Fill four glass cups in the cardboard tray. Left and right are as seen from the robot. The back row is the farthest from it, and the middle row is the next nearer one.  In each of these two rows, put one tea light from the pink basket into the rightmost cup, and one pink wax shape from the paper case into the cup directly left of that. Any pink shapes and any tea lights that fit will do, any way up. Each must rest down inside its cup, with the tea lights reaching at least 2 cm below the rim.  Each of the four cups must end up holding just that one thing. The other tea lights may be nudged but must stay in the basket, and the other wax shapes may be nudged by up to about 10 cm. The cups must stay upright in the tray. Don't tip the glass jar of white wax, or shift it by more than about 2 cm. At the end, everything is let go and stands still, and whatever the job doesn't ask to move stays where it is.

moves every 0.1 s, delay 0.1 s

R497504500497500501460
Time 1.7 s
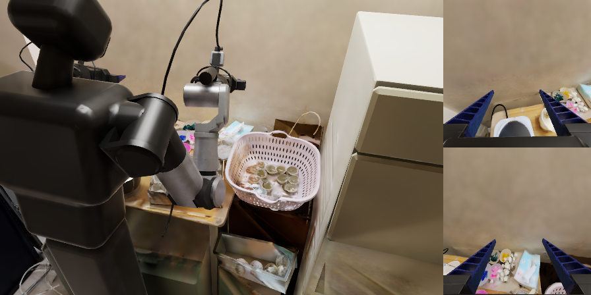C539 R497636519514523596599499486104e480661406 L391644547541530586591498458103e347664440

R493509499494501502460
R484518499486501503460e514489516
R476527498480501505470e517484526
R469535498473501505482
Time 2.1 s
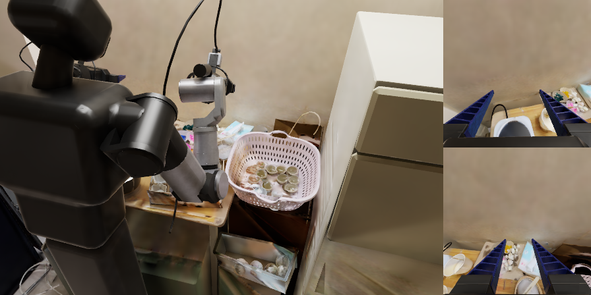C539 R492642518514539591599502484053e481658411 L391644547541530586591498458103e347664440

R463543498468502507494
R462542498467502508500e497468550
R464543497466502508500e520454543
R471546496471502506500
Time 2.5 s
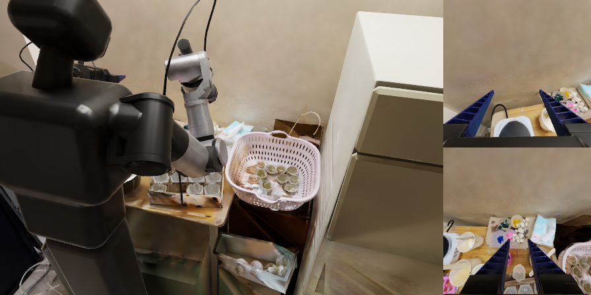C539 R477660516509577563598506479041e481648429 L391644547541530586591498458103e347664440

R478549494476502503500
R477549493481501504500
R483545494486501503500e497493507
R488537495490501502500e504493504
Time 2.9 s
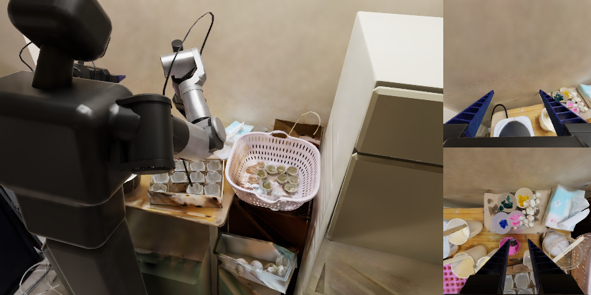C539 R467680514504593536597505476041e480640438 L391644547541530586591498458103e347664440

R494530495492501500500
R495519497495500501500
R496512498497500501500
R499505500e506494502
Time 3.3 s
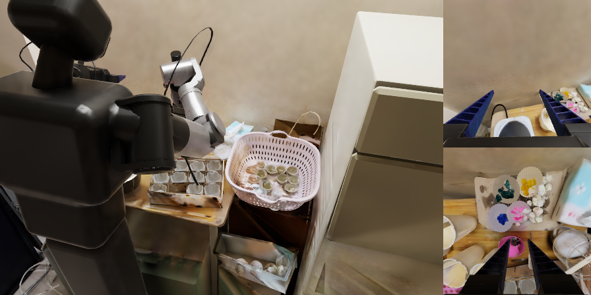C539 R464691513503596526597504474041e480638439 L391644547541530586591498458103e347664440

Re507494502
R502500501
hold
hold
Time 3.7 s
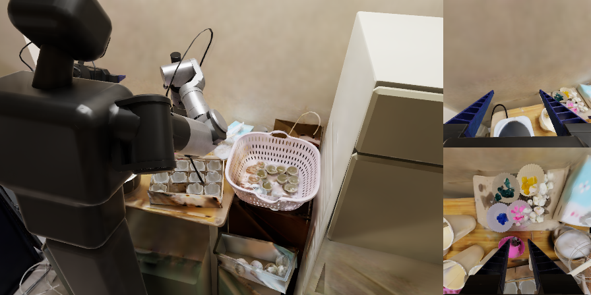C539 R463692513502597526597504474041e481637439 L391644547541530586591498458103e347664440

hold
hold
R501500501500497499477
R500501503500493498477
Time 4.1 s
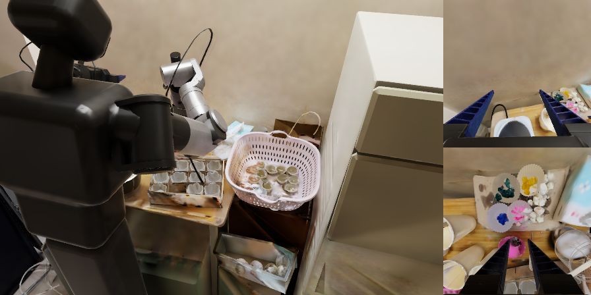C539 R463692513502597526597504475036e481637439 L391644547541530586591498458103e347664440

R500503507500486496488
R500504509499480495500e505486508
R500506512499474493500e503482510
R502507516500469490500
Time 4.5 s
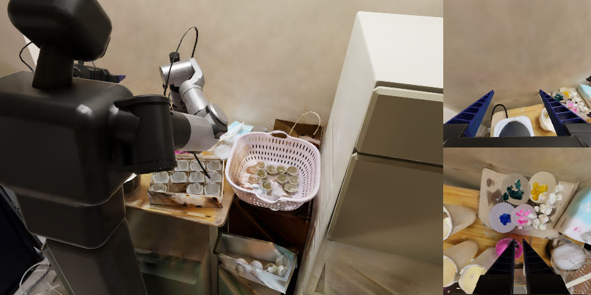C539 R463693516501597526600499500019e482633442 L391644547541530586591498458103e347664440

R500508516500467490500
R499507516499467491500
R500507515499467491500
R500507515500467491500
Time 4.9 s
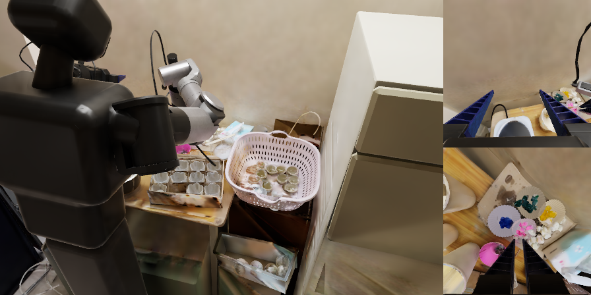C539 R463696523502596527586485548019e479628446 L391644547541530586591498458103e347664440

R500508512499470492500
R500508510499473492500
R500509507500479494500
R499511505500483495500
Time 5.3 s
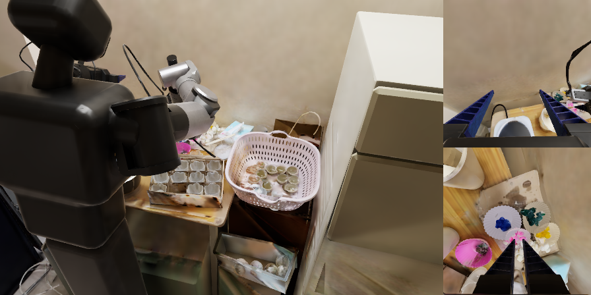C539 R462699528501596527556477580019e476625448 L391644547541530586591498458103e347664440

R500509503499489497500
R500505501499494498500
hold
hold
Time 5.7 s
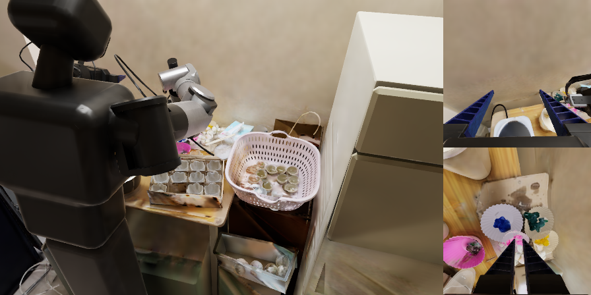C539 R462701529501596527543475587019e474625449 L391644547541530586591498458103e347664440

hold
hold
R499504500
R499507500
R500509499
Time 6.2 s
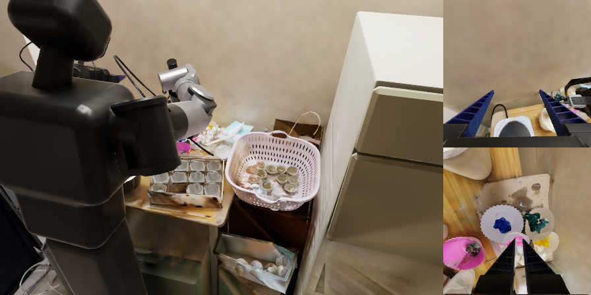C539 R462702530501596527542475587019e473625449 L391644547541530586591498458103e347664440

R501510499
R501511498
R501511498
R501510498
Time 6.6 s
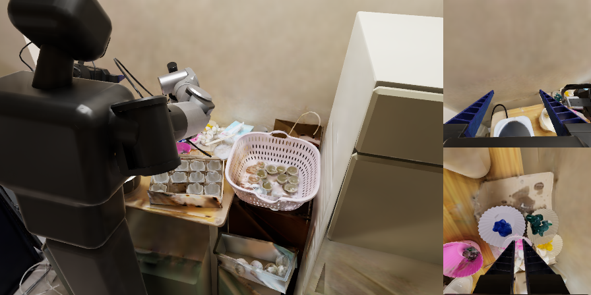C539 R462706530501596527542475587019e472626449 L391644547541530586591498458103e347664440

R501509498
R501505499500500500488
R501503499500500500488
R501502499500500500495
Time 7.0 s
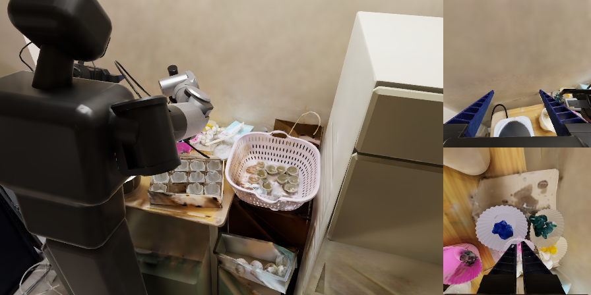C539 R462708530501596527542475587010e471626449 L391644547541530586591498458103e347664440

R501502499
R501502499
R501502499
R501502499
R501502499
R501502499
R501502499
R501502499
R501502499
R501502499
R501501499
R501496497
R501490496
R501477491
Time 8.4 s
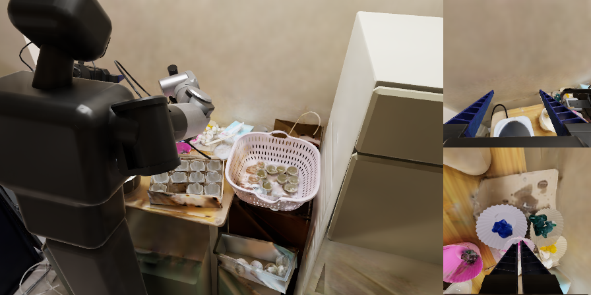C539 R462707529501596527542475587008e473627448 L391644547541530586591498458103e347664440

R500466486
R502467471499507502500
R503473457497515504500
R506480446496518504500
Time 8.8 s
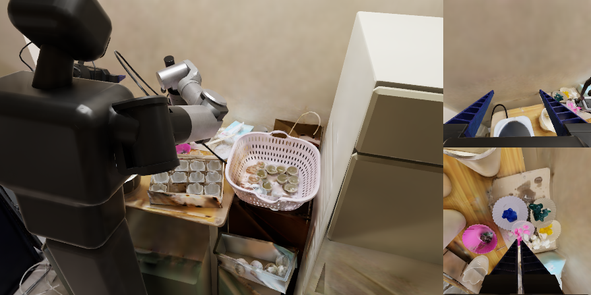C539 R464695519503597525551477583008e484627444 L391644547541530586591498458103e347664440

R506481442496519504500
R507486438495520504500
R508488439495520504500e533500474
R508494438495520504500e534497472
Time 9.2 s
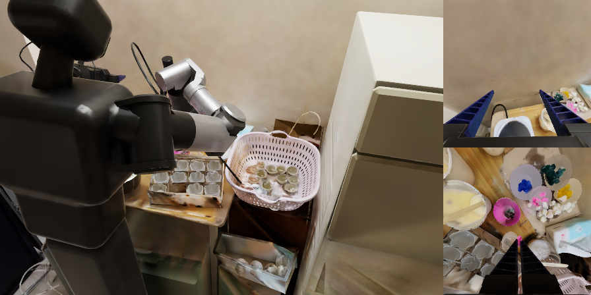C539 R467688495503599516575487565008e496632434 L391644547541530586591498458103e347664440

R510498437495521502500
R508501442495519503500
R508501449497516503500
R506501459497513502500
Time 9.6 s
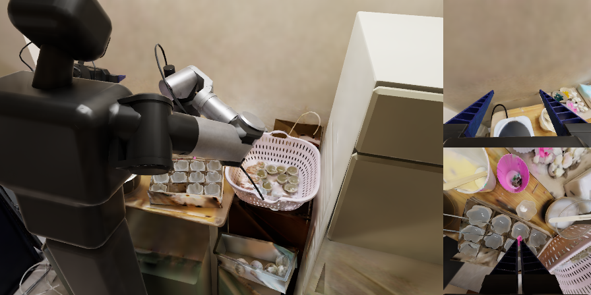C539 R471688470503600509592494540008e508631422 L391644547541530586591498458103e347664440

R504501466497510502500e518489479
R504500479499507502500e516484486
R503501486499504500500
R501501493
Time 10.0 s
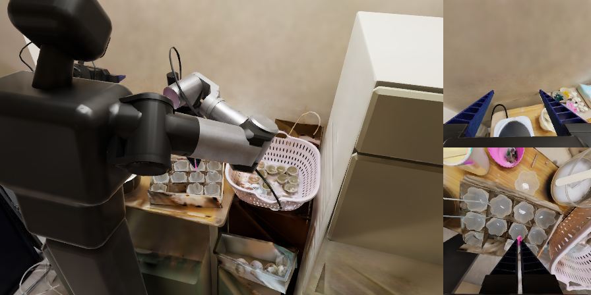C539 R473688458501600506596498527008e515628414 L391644547541530586591498458103e347664440

R500500497e503495499
Re503495500
hold
hold
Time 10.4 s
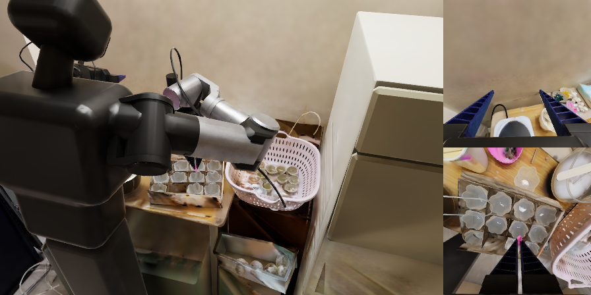C539 R473688457501600505597498526008e516626413 L391644547541530586591498458103e347664440

hold
R500505500
R500510500
R500520499e504495498
R500526500e504494499
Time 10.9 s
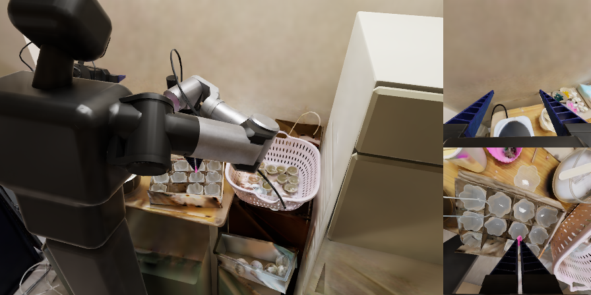C539 R472691457501600505597498526008e516627413 L391644547541530586591498458103e347664440

R502525500
R501522500
R500517499
R500512499e502496501
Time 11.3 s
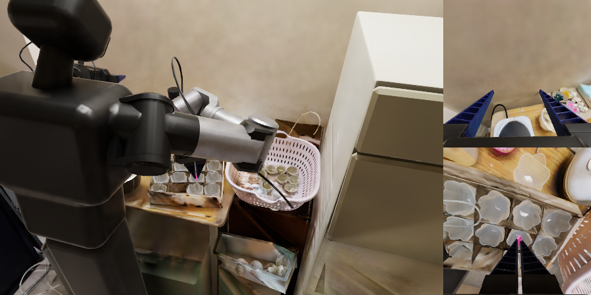C539 R473700458501600505597497526008e516627413 L391644547541530586591498458103e347664440

R500506500500500501508e502493502
R502501500500500500508
R501500500500500500505
hold
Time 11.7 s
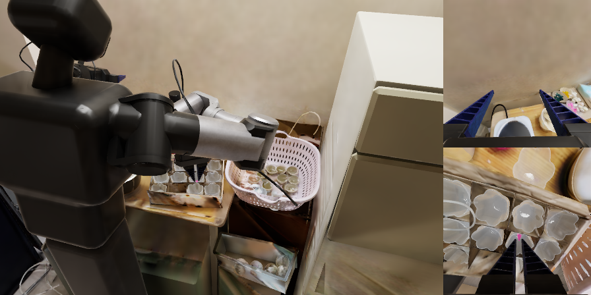C539 R473702457500600505597498526014e516626413 L391644547541530586591498458103e347664440

hold
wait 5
R500495500
R500489500
R500473500
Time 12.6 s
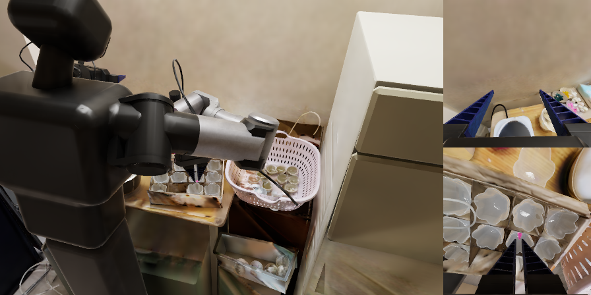C539 R473701457500600505597498526014e517625413 L391644547541530586591498458103e347664440

R500461500
R498463519503497499510e501474517
R497470535505495498510e495476526
R496486551506493498506
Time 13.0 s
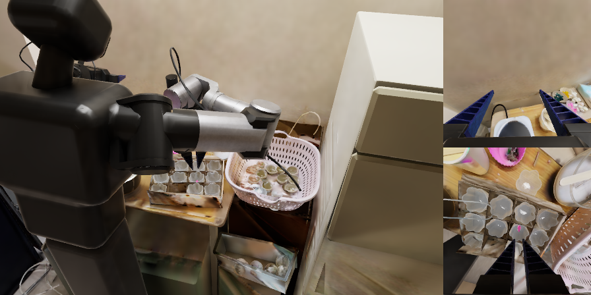C539 R472688461501600506596497528021e517618418 L391644547541530586591498458103e347664440

R494501560506492498500
R495506563506493498500
R495505563506493498500
R495505563506493498500
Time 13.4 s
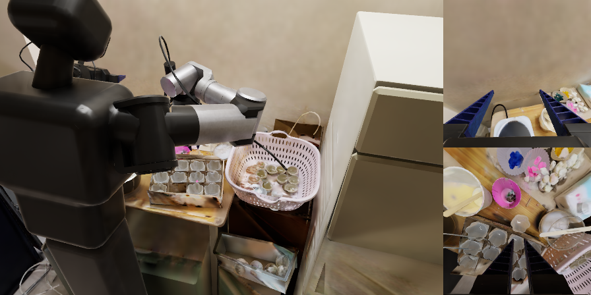C539 R470687486502599515591492540024e509617430 L391644547541530586591498458103e347664440

R495506563506492498500
R495506563506492498500
R496505562506493498500
R498511554506495498500
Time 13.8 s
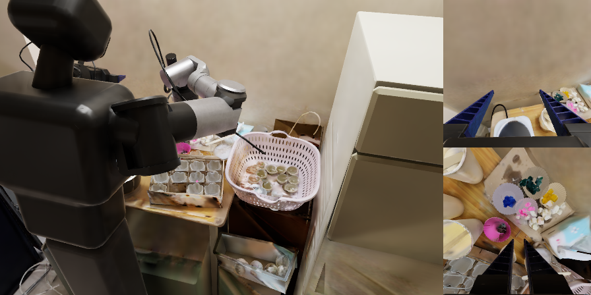C539 R466690512501597525585486551024e496618441 L391644547541530586591498458103e347664440

R499518545505496498500
R500524529502498499500
R502524519
R503519509
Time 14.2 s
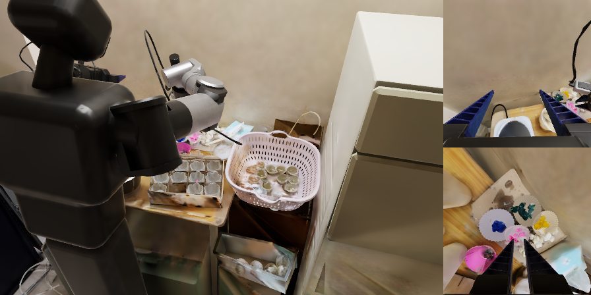C539 R465697529501595530582482555024e483619448 L391644547541530586591498458103e347664440

R502512504
R501505502
hold
hold
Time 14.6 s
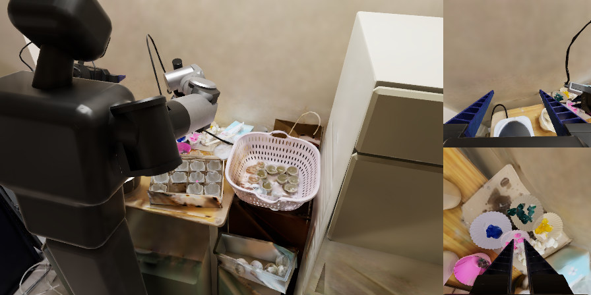C539 R466702530501595530582482554024e478620450 L391644547541530586591498458103e347664440

hold
R500503501
R500506501
R500508500
R500509499
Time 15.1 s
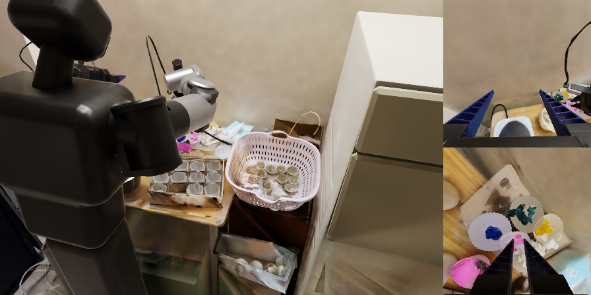C539 R466703531501595530582481554024e477620450 L391644547541530586591498458103e347664440

R501511498
R501511499
R501510499
R500509499
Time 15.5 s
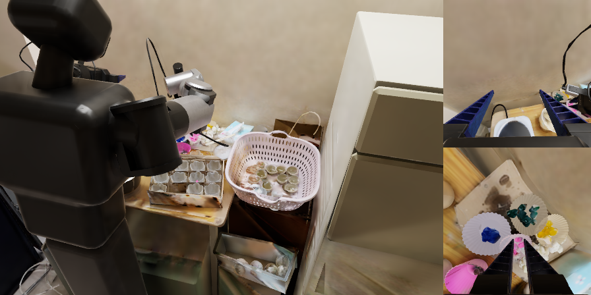C539 R466707531502595531582481554024e475622450 L391644547541530586591498458103e347664440

R500506498499500499482
R500503498499500499482
R501500499500500500492
hold
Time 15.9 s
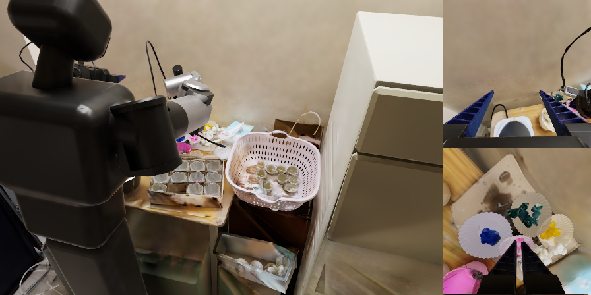C539 R465708531502595530582481554011e473622450 L391644547541530586591498458103e347664440

hold
R500502499
hold
hold
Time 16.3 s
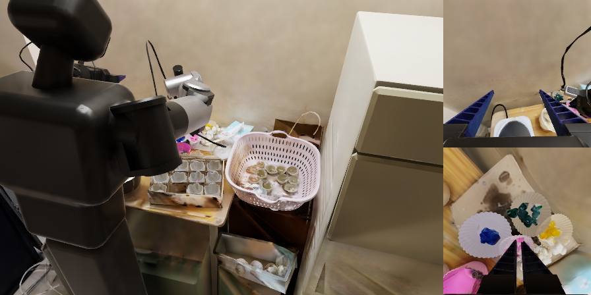C539 R466708531502595530582481554011e474622450 L391644547541530586591498458103e347664440

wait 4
R501494499
R500488497
R499476491
R498467485
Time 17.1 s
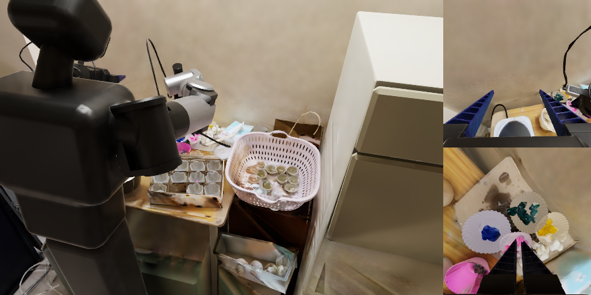C539 R466705529502595530582481554011e478621449 L391644547541530586591498458103e347664440

R500466471498499500490
R501470457495499501490
R503476446493498501490
R504479442493498501490
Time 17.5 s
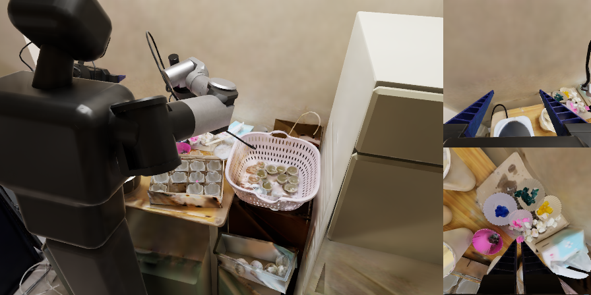C539 R468692515502597525583484554011e493618443 L391644547541530586591498458103e347664440

R504487438492499500490e531501475
R505493437492499500490e527501475
R503498442492499501490
R505501449493499501490
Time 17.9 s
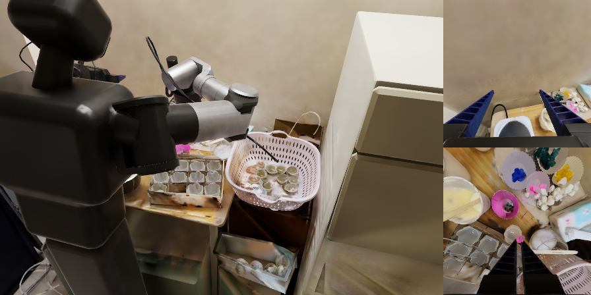C539 R470687490502599514582491556011e506617433 L391644547541530586591498458103e347664440

R504502459495499501490
R504502466496500500490
R501500478497500500490e509489493
R500500486e506487497
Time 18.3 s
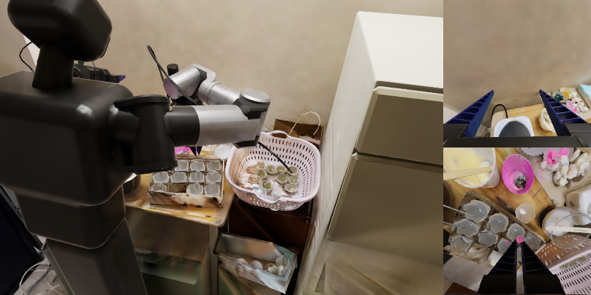C539 R472688474501600506582496557011e513616426 L391644547541530586591498458103e347664440

R501500495
R500500497
hold
hold
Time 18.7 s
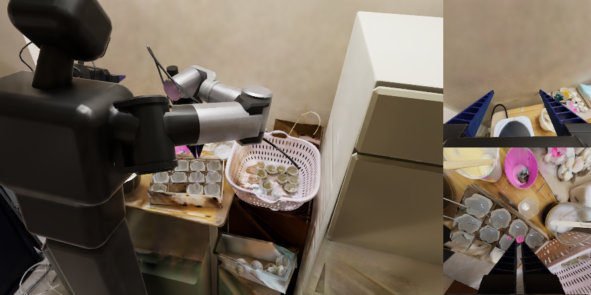C539 R473688471501600506582496557011e514613425 L391644547541530586591498458103e347664440

R499505500
R499510501
R500520500
R500526500
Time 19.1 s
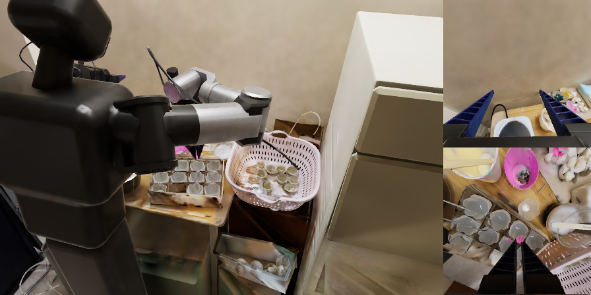C539 R472691472501600506582496557011e514615425 L391644547541530586591498458103e347664440

R500526499
R500523500
R500517499
R500512499
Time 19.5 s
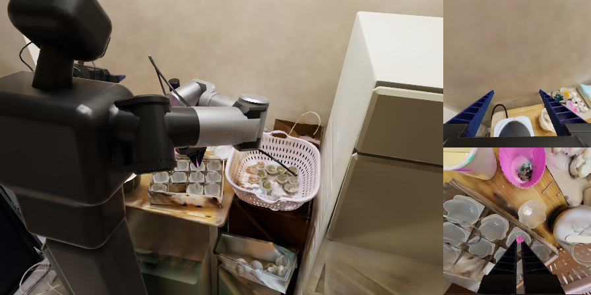C539 R472700472501600506582496557011e513619425 L391644547541530586591498458103e347664440

R500506500499500500514
R500503499499500500507
hold
hold
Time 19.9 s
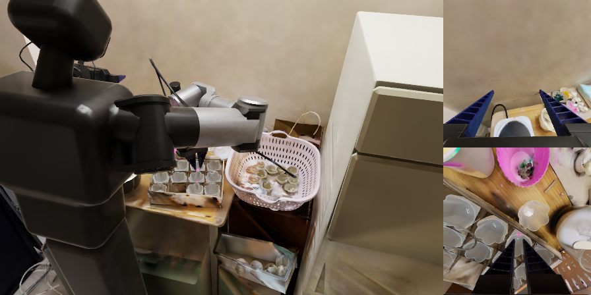C539 R472702473501600506582496557019e512620425 L391644547541530586591498458103e347664440

hold
hold
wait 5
R500495499
R500489499
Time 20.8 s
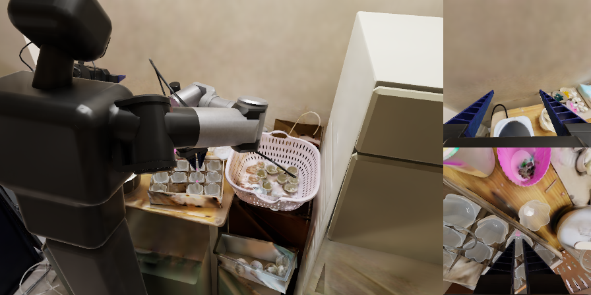C539 R472702472501600505582497557018e512620425 L391644547541530586591498458103e347664440

R500473501
R499462502
R505452502
R510446499
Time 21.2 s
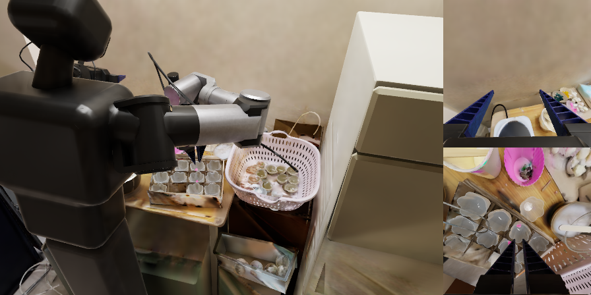C539 R473691470501600504582497557018e514615424 L391644547541530586591498458103e347664440

R527458498502510500534
R541473496502520501534
R554488491501525501520e520475464
R559495491502526501500e518477462
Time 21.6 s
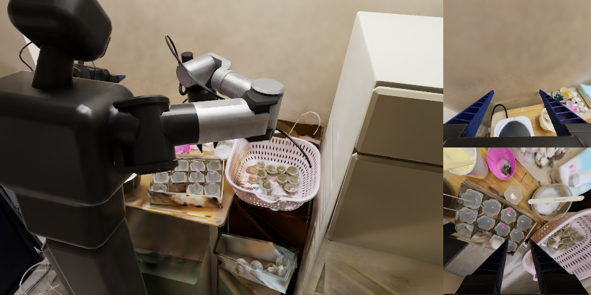C539 R486677468501600505591498541049e520605417 L391644547541530586591498458103e347664440

R562499489501526500500
R561499490500525501500
R561499491501527501500
R562500491501528500500
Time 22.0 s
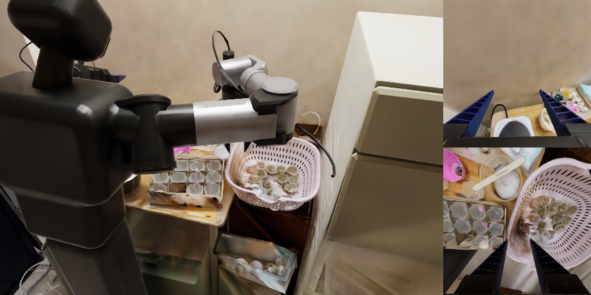C539 R511676464501600505600499505051e526597403 L391644547541530586591498458103e347664440

R554512491501523500500
R545523493501518501500
R529535493500510501500
R518542495500503500500
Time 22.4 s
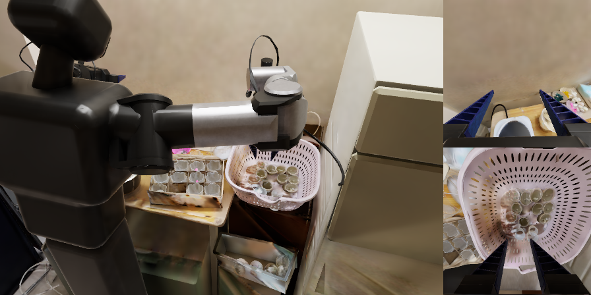C539 R531683460502600506597500475051e527597397 L391644547541530586591498458103e347664440

R508538496
R506531498e498521502
R503520500e498516502
R501511500
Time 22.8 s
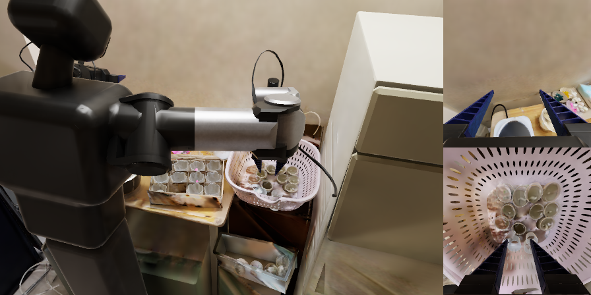C539 R535697459502600505597500474051e526604398 L391644547541530586591498458103e347664440

R502503502
R501501502
R501500502
R501499502
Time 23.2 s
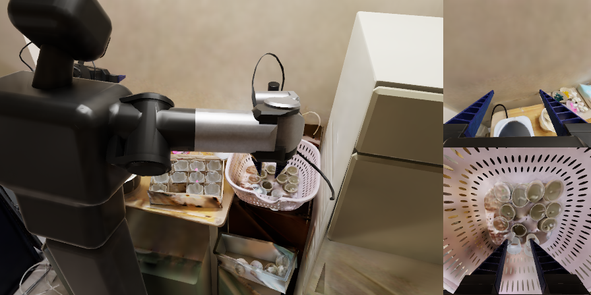C539 R535699459501600505597500474051e526606398 L391644547541530586591498458103e347664440

R501499501
R501499501
R501499501
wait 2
R501503501500499500500
R500506501500497500500
R499508500500496500500
R499509498499496500500
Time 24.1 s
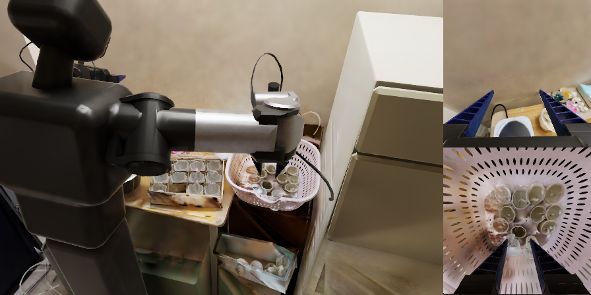C539 R535700460502600506597500477051e526607399 L391644547541530586591498458103e347664440

R500506498
R500505499500499500500
R500507499500498500500
R499509498499497500500
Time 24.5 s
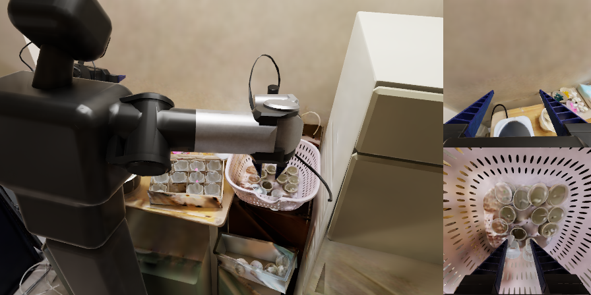C539 R535702460502600506598500480051e526608399 L391644547541530586591498458103e347664440

R499509498499497500500
R500509499500497500500
R500509498500497500500
R499509497
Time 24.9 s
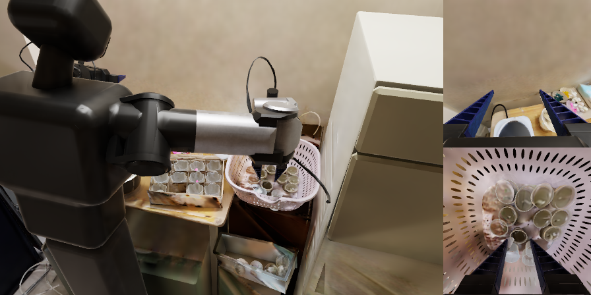C539 R535705460502600506599499485051e525610400 L391644547541530586591498458103e347664440

R499509498
R500509498
R500509498
R500508498
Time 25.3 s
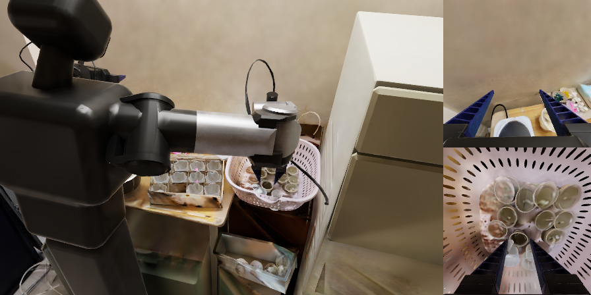C539 R535708460502600507599499486051e525611400 L391644547541530586591498458103e347664440

R499508498
R500508498
R499508498
R500505498499500500465
